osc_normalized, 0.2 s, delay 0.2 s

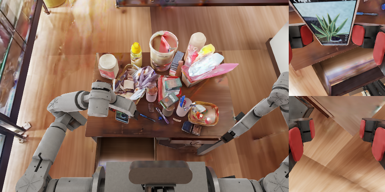R 297 -446 112, -3 -2 -100, 64 -77 0, 106. L 392 143 146, 14 -10 -98, -41 -91 3, 58. Camera 14 46 1226, 40 -1 -92, 0 -100 1

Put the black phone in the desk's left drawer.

[0.000, 0.000, 0.000, 0.000, 0.000, 0.000, -1.00, 0.012, 0.002, -0.008, 0.002, -0.005, -0.004, 0.11]
